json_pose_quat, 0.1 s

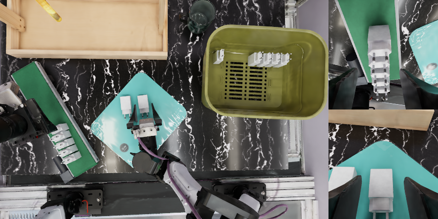R 333 46 68, 99 11 -11, 11 -99 1, 56. L 267 341 156, 12 1 -99, 38 -93 4, 56. Camera 313 0 741, 1 -4 -100, -2 -100 4
{"right": {"position": [0.333, 0.046, 0.068], "rotation": [0.034, -0.744, -0.043, -0.666], "gripper": 0.056}, "left": {"position": [0.267, 0.341, 0.156], "rotation": [0.007, 0.979, 0.193, 0.059], "gripper": 0.056}}

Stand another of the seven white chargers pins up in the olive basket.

{"right": {"position": [0.330, 0.050, 0.066], "rotation": [0.033, -0.739, -0.047, -0.672]}}
